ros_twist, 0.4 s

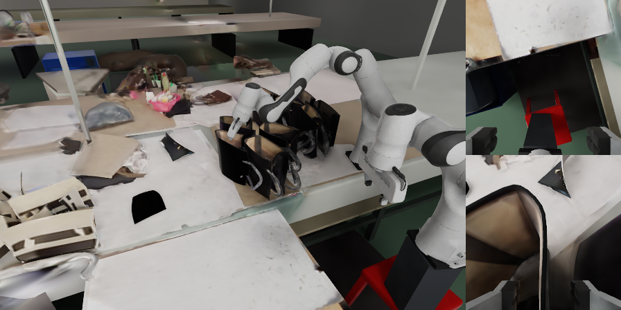R 737 -294 200, 33 -9 -94, -33 -94 -3, 44. L 320 306 301, -4 -2 -100, 3 -100 2, 78. Camera 820 966 867, -6 -85 -53, -100 7 0

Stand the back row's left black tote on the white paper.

right_twist: {linear: {x: 0.000, y: -0.001, z: 0.000}, angular: {x: 0.00, y: 0.00, z: 0.00}}
right_gripper: {position: 0.045}
left_twist: {linear: {x: 0.000, y: 0.000, z: 0.000}, angular: {x: 0.00, y: 0.00, z: 0.00}}
left_gripper: {position: 0.078}
